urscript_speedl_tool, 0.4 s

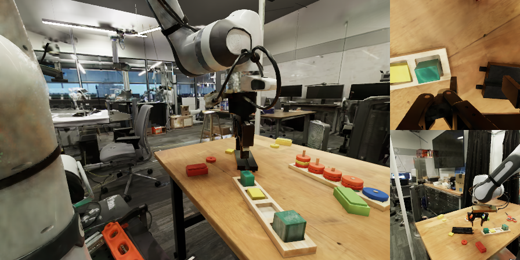R 131 165 440, 3 100 2, 6 -2 100, 56. Camera 237, -1 21 98, 100 3 0

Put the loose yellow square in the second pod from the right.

speedl(in_tool([0.009, 0.115, 0.000, -0.01, 0.01, 0.26]), a=5)
rq_move(78)
